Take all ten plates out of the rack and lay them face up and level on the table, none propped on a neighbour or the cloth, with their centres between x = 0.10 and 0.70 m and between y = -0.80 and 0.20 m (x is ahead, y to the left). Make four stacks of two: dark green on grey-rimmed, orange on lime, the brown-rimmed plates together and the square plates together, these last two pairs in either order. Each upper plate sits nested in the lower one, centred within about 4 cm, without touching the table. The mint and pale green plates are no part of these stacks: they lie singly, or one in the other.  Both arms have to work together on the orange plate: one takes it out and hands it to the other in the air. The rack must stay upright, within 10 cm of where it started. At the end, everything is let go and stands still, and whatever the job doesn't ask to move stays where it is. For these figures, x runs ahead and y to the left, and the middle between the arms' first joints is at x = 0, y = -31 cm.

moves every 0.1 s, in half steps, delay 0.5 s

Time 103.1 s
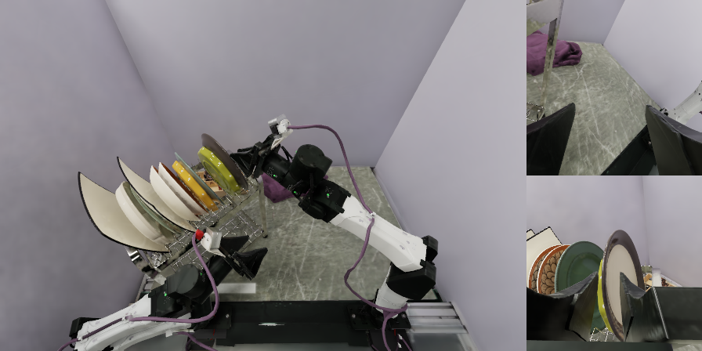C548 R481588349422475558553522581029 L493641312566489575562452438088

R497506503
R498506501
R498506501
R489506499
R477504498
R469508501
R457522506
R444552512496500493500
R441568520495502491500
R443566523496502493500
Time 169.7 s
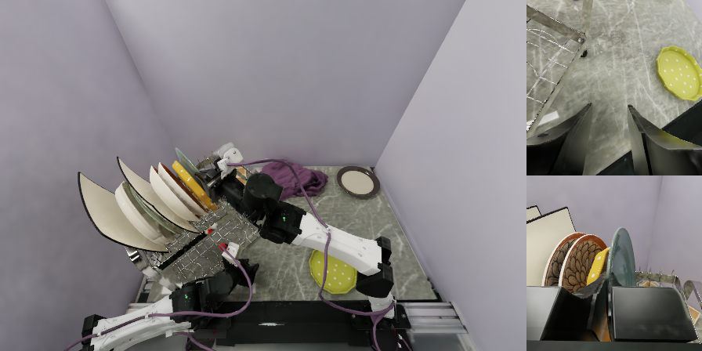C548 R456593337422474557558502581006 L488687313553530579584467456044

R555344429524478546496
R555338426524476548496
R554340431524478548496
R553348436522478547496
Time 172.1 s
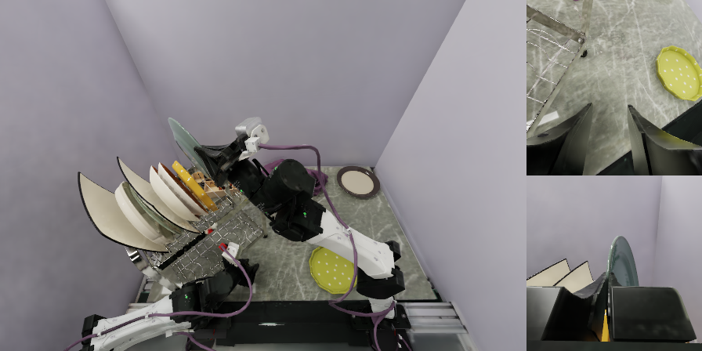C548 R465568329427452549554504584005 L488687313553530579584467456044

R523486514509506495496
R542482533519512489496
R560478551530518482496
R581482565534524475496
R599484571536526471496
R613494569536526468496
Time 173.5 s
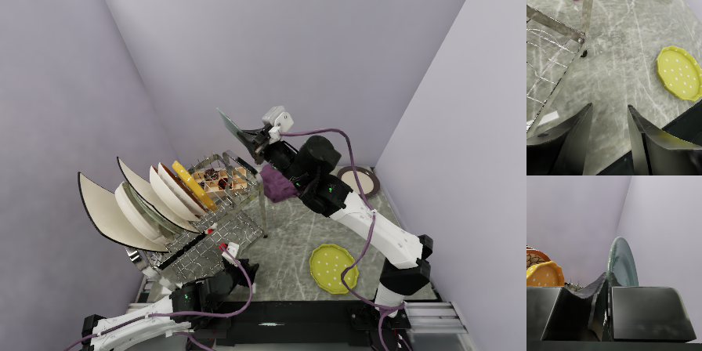C548 R489578355424465555564469570005 L488687313553530579584467456044

R618564551530516474496
R619562548532516472496
R617562549533516474496
R616562548533516471496
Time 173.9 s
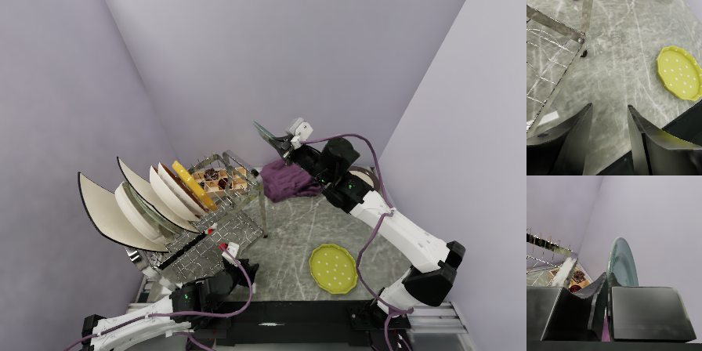C548 R509597369424480562563455563005 L488687313553530579584467456044

R616562548533516471496
R617564546535516470496
R616564545533514468496
R616566548535514467496
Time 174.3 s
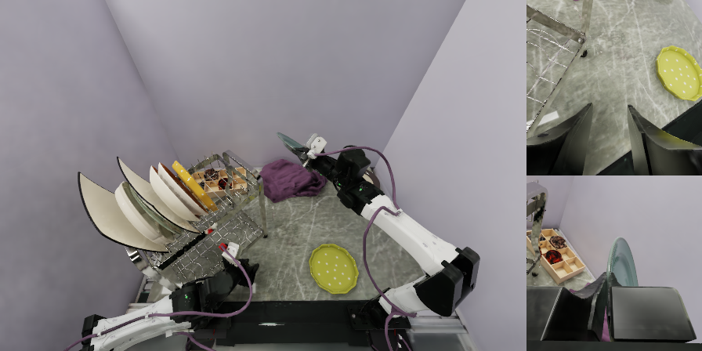C548 R528616380427491567560445558005 L488687313553530579584467456044

R613570550534512465496
R611584557532512464496
R611604560527512464496
R611614557522512462496
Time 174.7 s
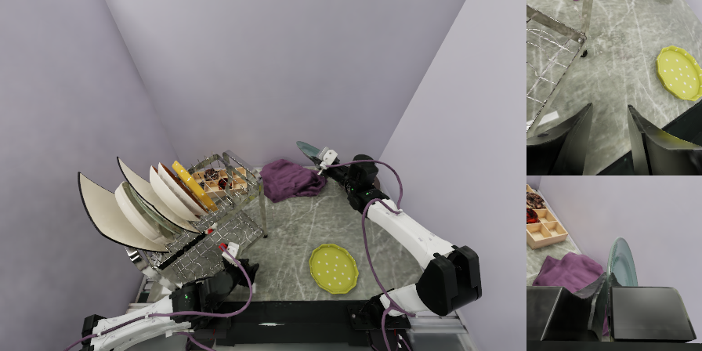C548 R548634388431498573557436552005 L488687313553530579584467456044

R611614554521512463496
R604602550524510463496
R600592548527508464496
R592584542527506464496
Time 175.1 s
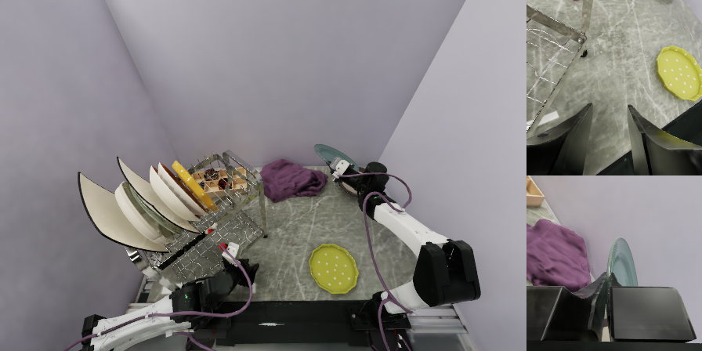C548 R566648396436501577551426543005 L488687313553530579584467456044

R587582539525506465496
R578576535524506466496
R573572535523504469496
R563564536523502472496
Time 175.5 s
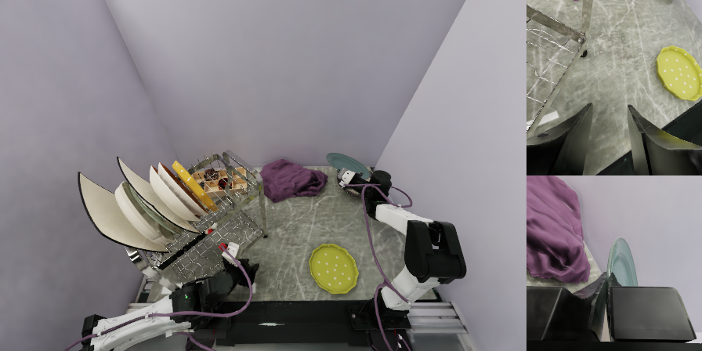C548 R584669403442508581545420541005 L488687313553530579584467456044

R556552536525502473496
R547538539524500476496
R540528537526500478496
R530516535526498478496
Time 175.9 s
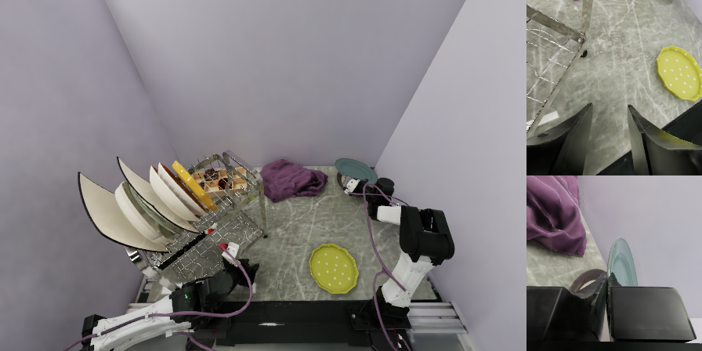C548 R597685407445512583539416538005 L488687313553530579584467456044

R522514528523498480496
R514502522521500482496
R510490518520500483496
R509482513518500484496
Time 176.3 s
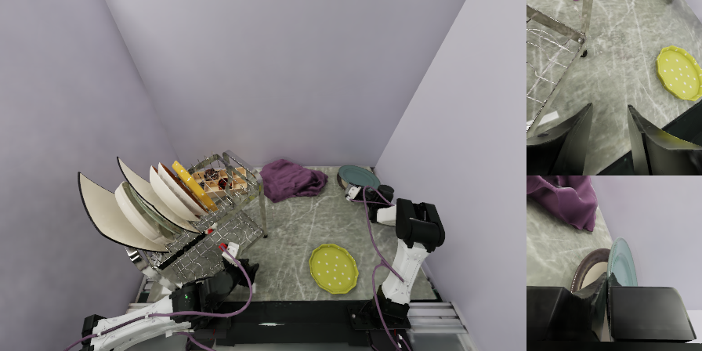C548 R605699410447514584536415537005 L488687313553530579584467456044

R509478513518500484496
R509480513517500486496
R509482513517502486496
R509484513515502487496
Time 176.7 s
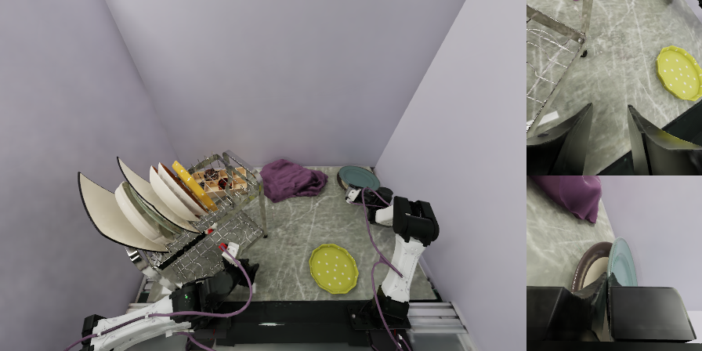C548 R606704412446513583534413536005 L488687313553530579584467456044

R508490509511502491496
R507498505503502495496
R504502502
R503506500
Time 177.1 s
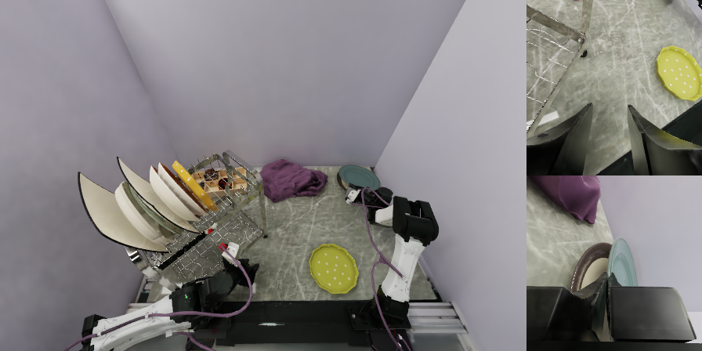C548 R607702413446512583532411533005 L488687313553530579584467456044

R503506500
R503506500
R503506500
R502506499
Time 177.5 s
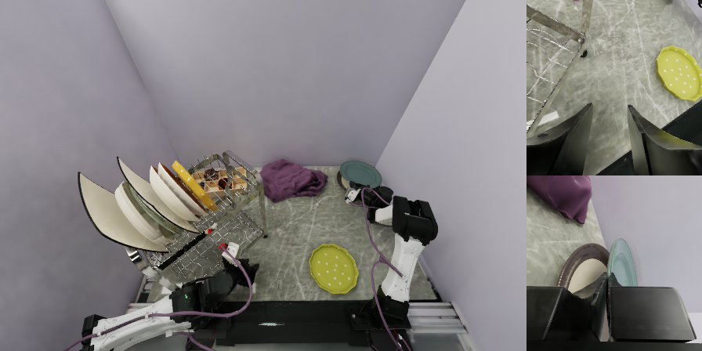C548 R607700414446509584527408528005 L488687313553530579584467456044

R502506499
R500506500
hold
hold
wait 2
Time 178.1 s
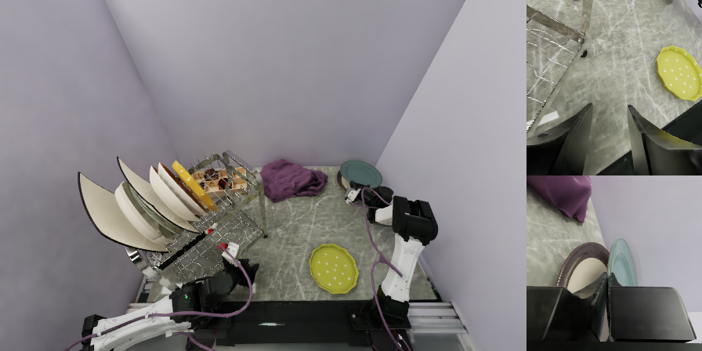C548 R607700414447510584527408528005 L488687313553530579584467456044

hold
hold
R503508500
R507518502
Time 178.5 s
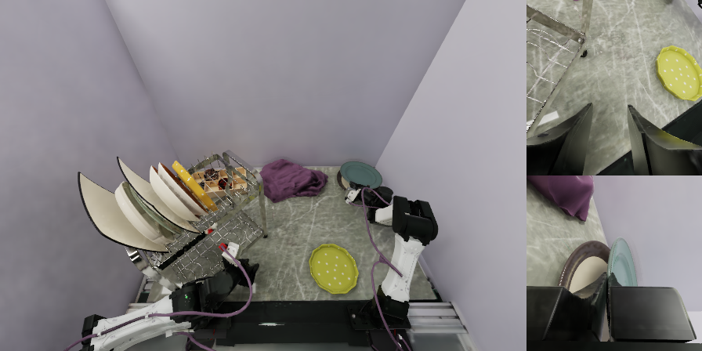C548 R608701414447511584528408529005 L488687313553530579584467456044

R511534504500496500496
R514550504
R510550502
R502540499504494499496
R493526498507492499496
R490530495503494500496
R491540489495494504496
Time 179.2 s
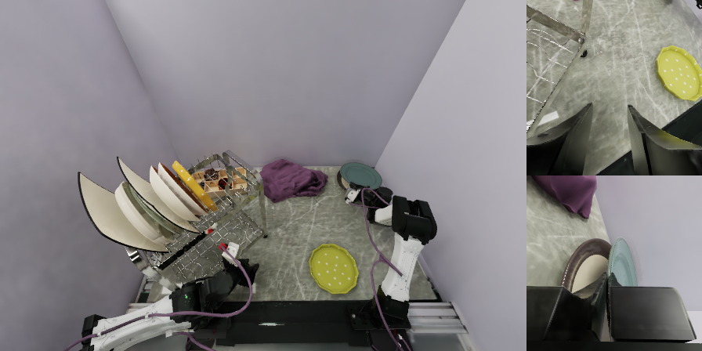C548 R609706415448512584529409531005 L488687313553530579584467456044

R490552485485496507496
R489570478476496513496
R486588472469498516496
R485598468465498517514
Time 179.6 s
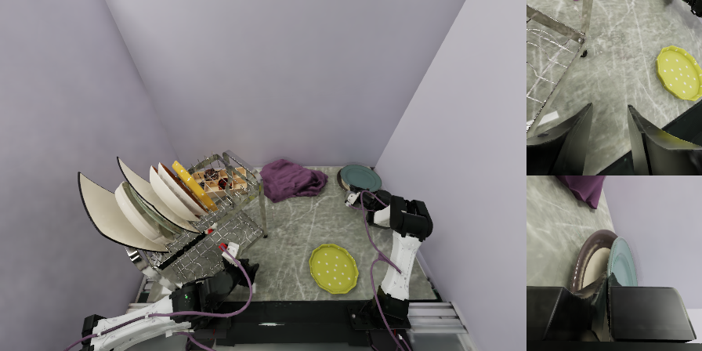C548 R610709416447510584527408528005 L488687313553530579584467456044

R484608463460498519512
R484610463459498520510
R483620462455498521500
R473616454452498521500
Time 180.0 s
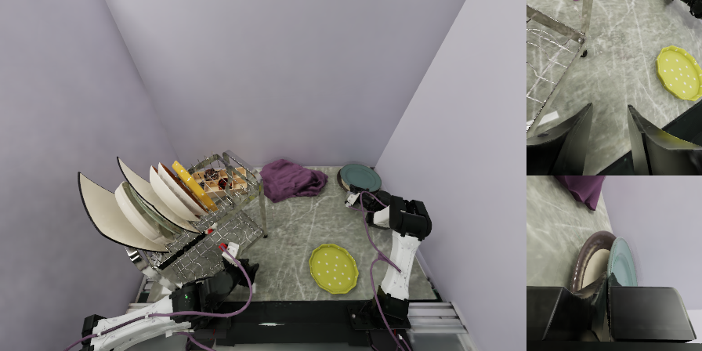C548 R610709416447509584527408527005 L488687313553530579584467456044

R466610445452498521500
R453600434453498519500
R443588422453500519500
R436558426458498518500
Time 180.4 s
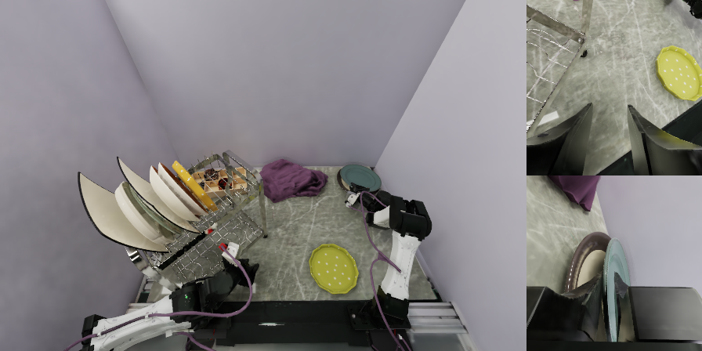C548 R611708416447507585526406524016 L488687313553530579584467456044

R435520437466498516500
R433468450476492515512
R428428457482488516512
R408408453477480525509
R389420443465470533500
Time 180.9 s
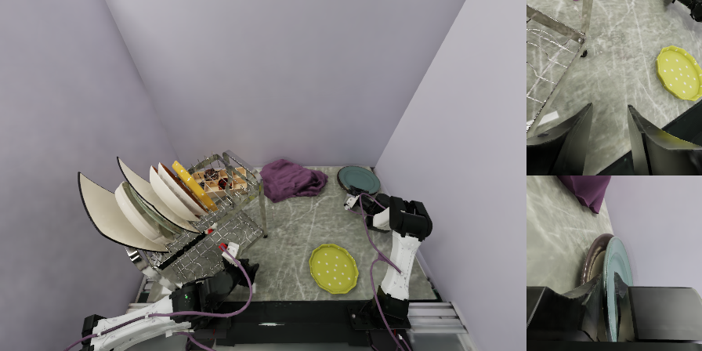C548 R607711410447510584526408528016 L488687313553530579584467456044

R367454430443460541500
R358480422426452546500
R354496420412446548500
R355496422406444547500
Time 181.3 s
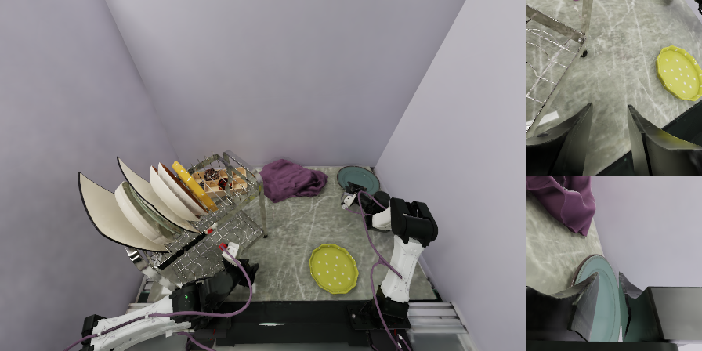C548 R598689408443502582524405518027 L488687313553530579584467456044

R356488423403444544500
R357486421401444541500
R358486417397442537500
R363484415394442531500
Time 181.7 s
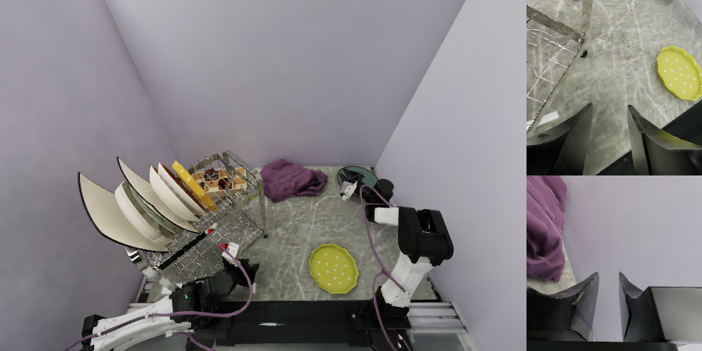C548 R580665402428496569530408525027 L488687313553530579584467456044

R366482413392444525500
R369478410392444520500
R369476407391446512500
R373474406392446507500
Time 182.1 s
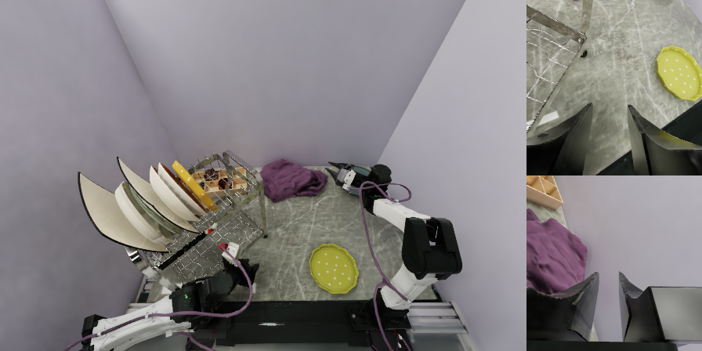C548 R559647394412494548532419549027 L488687313553530579584467456044

R375478408391448502500
R374492413387448495500
R372512423385450489500
R370520427384452482500
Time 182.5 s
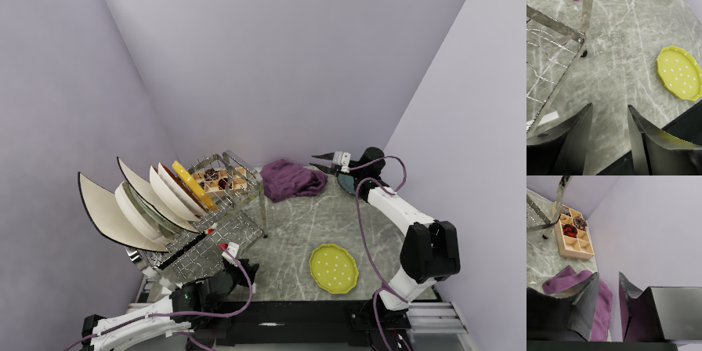C548 R539629385403493523522435572027 L488687313553530579584467456044

R371526422385456478500
R371524419388458475500
R369532410391464473500
R363542410394470470500
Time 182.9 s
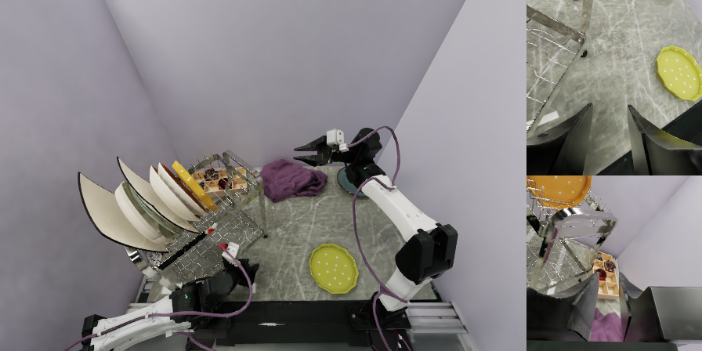C548 R520608370401489497502449586027 L488687313553530579584467456044

R361564414399482469500
R358580422403490468500
R368600446414500466500
R375616469423506464500
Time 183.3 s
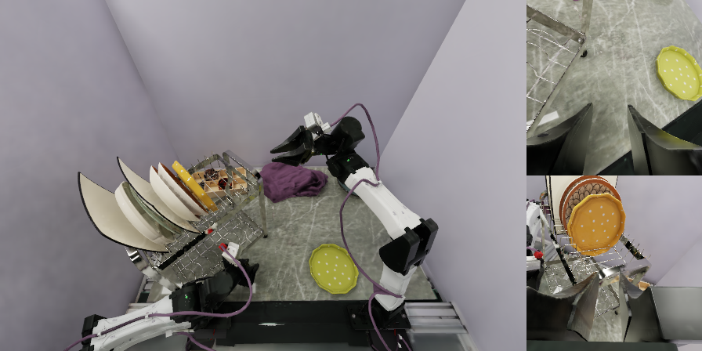C548 R501597354404487475480471594027 L488687313553530579584467456044

R394624500434510464500
R407628518443510462500
R430624532449510462500
R447616533454508463500
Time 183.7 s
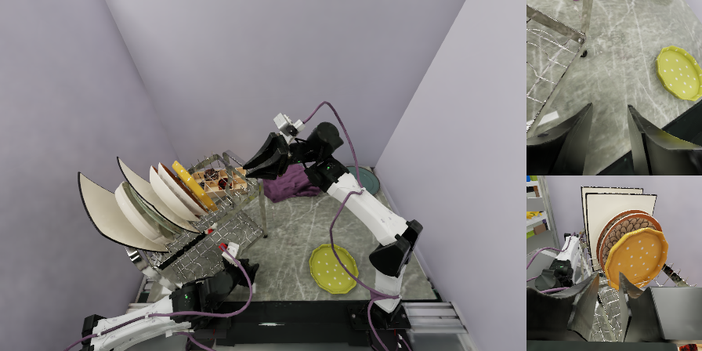C548 R483593333408481465466492594027 L488687313553530579584467456044

R460604527457506466500
R464600523459504465500
R466602522459502465500
R466602519459500465500
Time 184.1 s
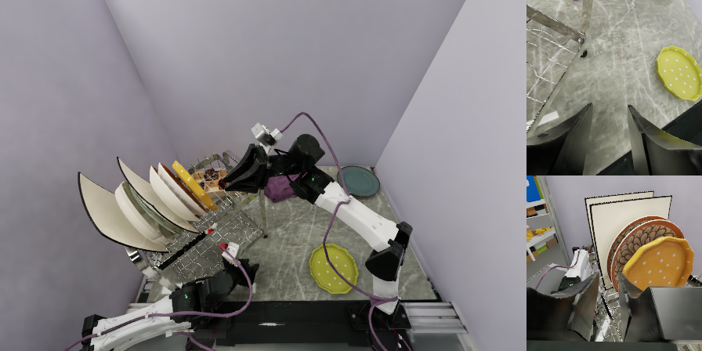C548 R473597329408478468467502594027 L488687313553530579584467456044

R469598519463500466500
R473586515468500469500
R485558507477500477500
R497526500488500486500
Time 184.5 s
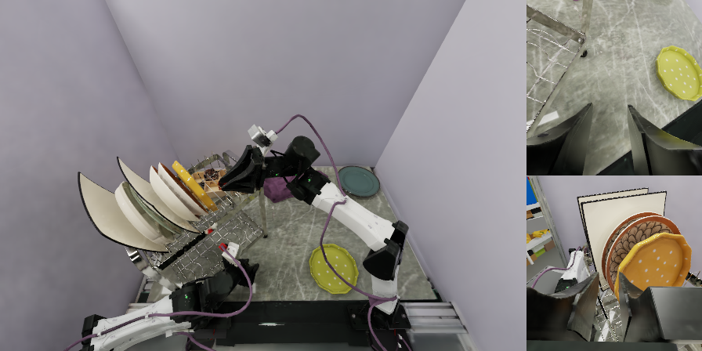C548 R472597330407478470469504595027 L488687313553530579584467456044

R506502495496500495500
R508494493
R508490493
R508486493
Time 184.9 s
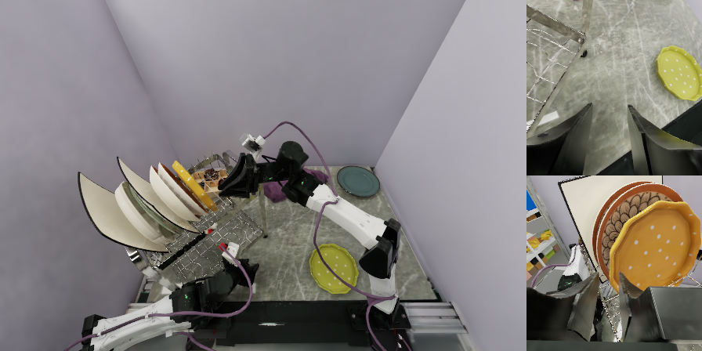C548 R468610333405486473471522593027 L488687313553530579584467456044

R508482493
R508482493
R508482493
R508484493
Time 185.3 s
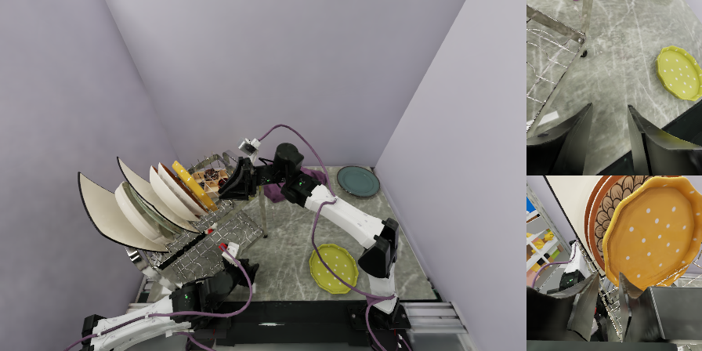C548 R468612333404488474472526592027 L488687313553530579584467456044

R508484493
R506488495
R503494497
hold
R497504503
R497504503
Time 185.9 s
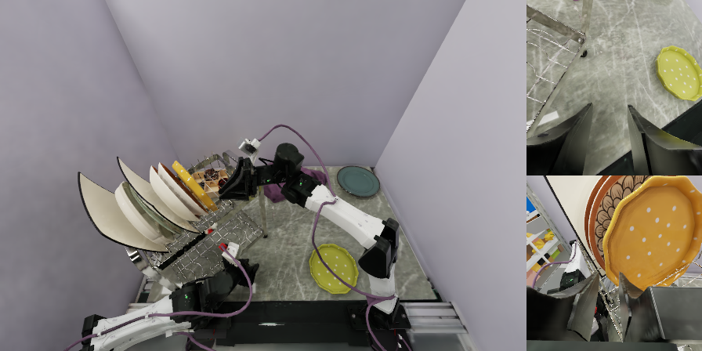C548 R468611333404488474472526592027 L488687313553530579584467456044

R497504503
R497504503
R497504503
R497506503
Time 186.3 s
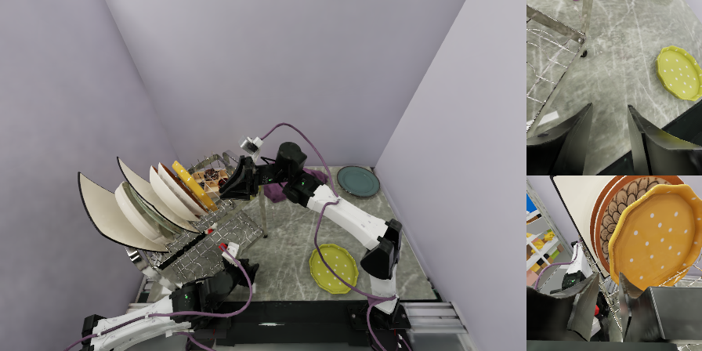C548 R469610332404487474472524593027 L488687313553530579584467456044

R497506503
R487508498502498499500
R479512494504498499500
R470516489506500500500
R460520487508500501500
R452524491
R449524499
R451522505
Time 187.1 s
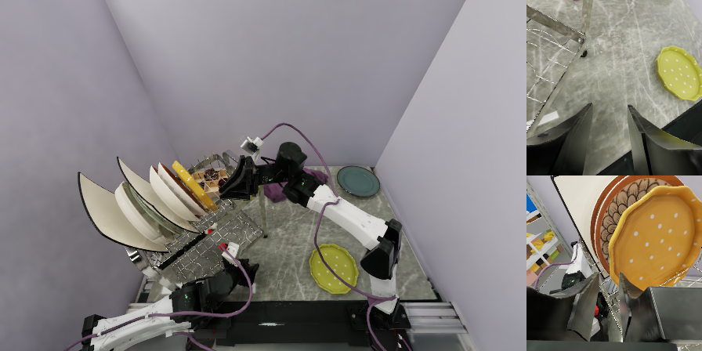C548 R469609332404487474471523593027 L488687313553530579584467456044

R457520506499506498500
R468516506497506497496
R478514508497506497500
R485512513497506497500
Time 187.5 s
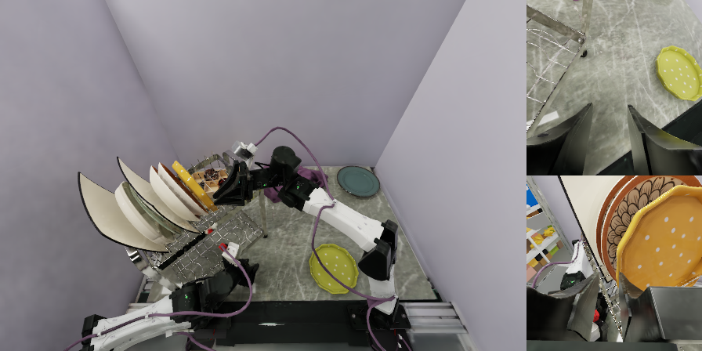C548 R464611328405487470468519593027 L488687313553530579584467456044

R489510515497506497500
R489510512497506497500
R489510512497506497500
R491510511497504497486
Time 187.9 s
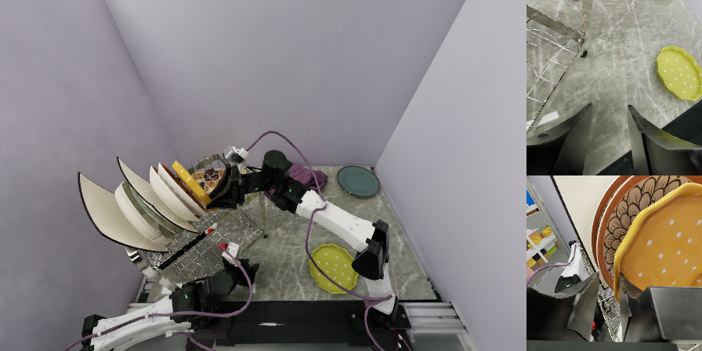C548 R459612326405487470468518593024 L488687313553530579584467456044

R491510508497502497486
R495508504497500497489
hold
hold
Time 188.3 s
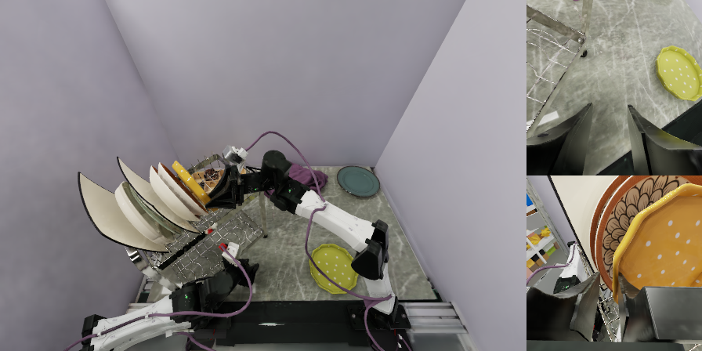C548 R459612327405487472470518593024 L488687313553530579584467456044

hold
hold
hold
R502500496500498500492
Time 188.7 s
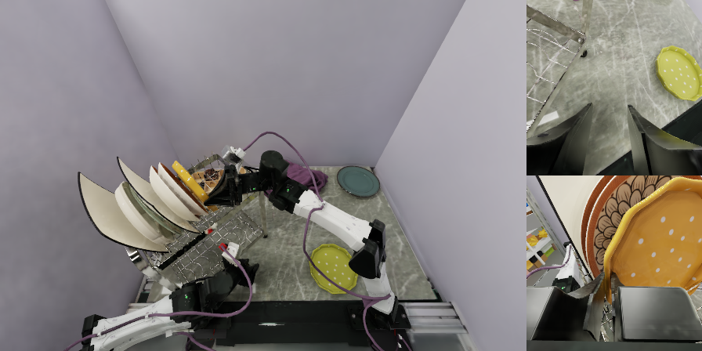C548 R458614329404488473471520594009 L488687313553530579584467456044

R502500496500498500492
R502500496500498500492
hold
hold
hold
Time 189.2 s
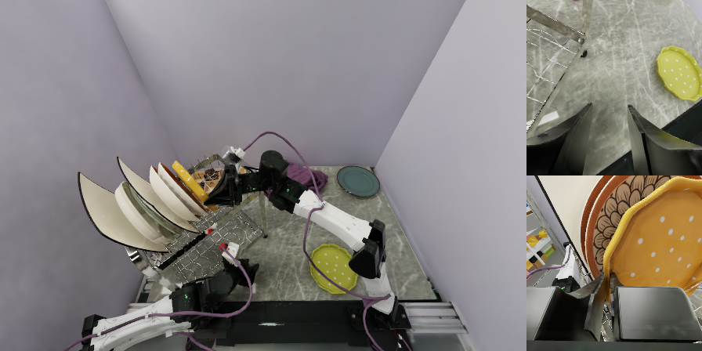C548 R458614329404488473471520594009 L488687313553530579584467456044

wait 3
R508458493511500512492
R514416485518502524492
R521382479525502531492
R529350472530500540492
R533344468533500541495
R539344466533500541495
R539364469529502536495
R534384473526502530495
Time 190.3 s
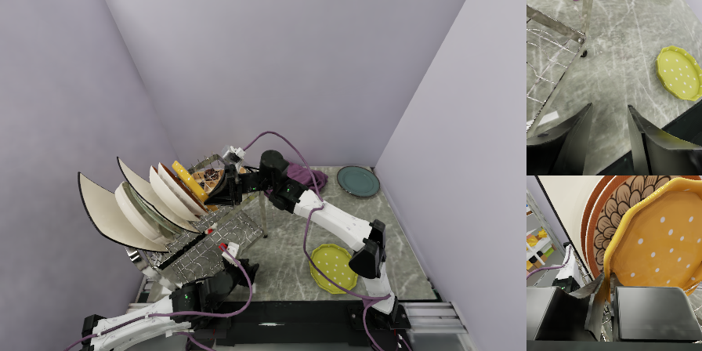C548 R458612328404487473471519594006 L488687313553530579584467456044

R525414480522502526495
R519434489520504523495
R516448494518504521495
R514448495518506521495
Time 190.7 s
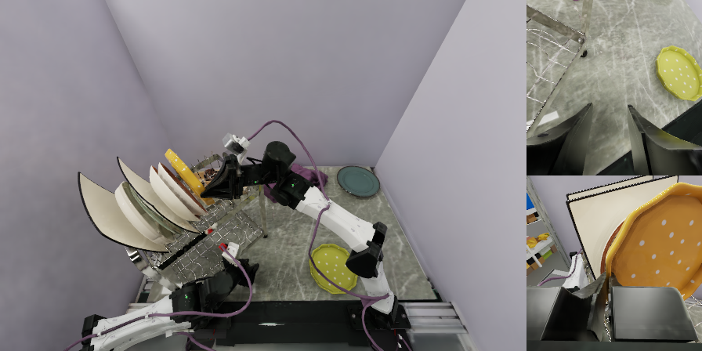C548 R461597324407480470468510594006 L488687313553530579584467456044

R516446494518506521495
R516444494520506523495
R516444494520504523495
R516446494517504522495
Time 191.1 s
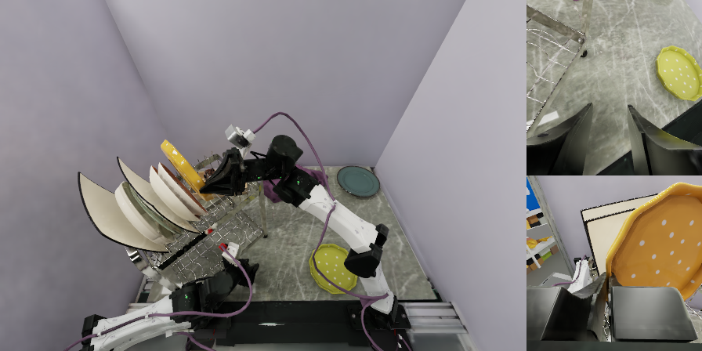C548 R462593323407479469467508594006 L488687313553530579584467456044

R514452495514504519495
R509468498509504513495
R506480500504502507495
R506484500
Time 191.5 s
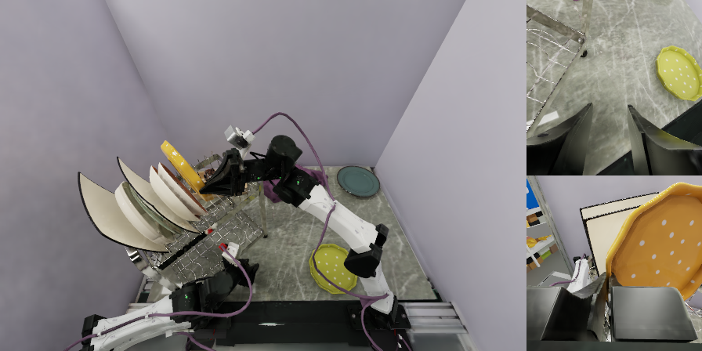C548 R462593323407479469467506594006 L488687313553530579584467456044

R504488502
R501498502
R498506504
R497510505
